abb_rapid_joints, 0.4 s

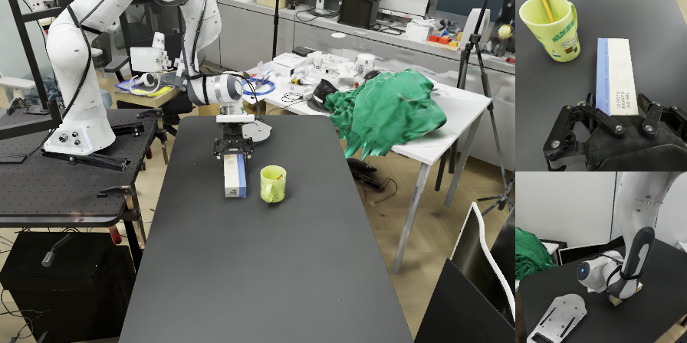R joints 19 48 -1 -118 -61 136 -20, 470 29 32, 3 -65 -76, -100 -7 2, 88. Camera 517 -1199 876, 3 82 -58, 100 -3 0
MoveAbsJ [18.9,48.2,-1.5,-118.5,-60.8,135.6,-20.3], vmax, fine, tool0;
g_MoveTo 87.6;

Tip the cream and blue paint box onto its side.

MoveAbsJ [18.3,50.4,-2.5,-117.0,-62.0,137.9,-18.5], vmax, fine, tool0;
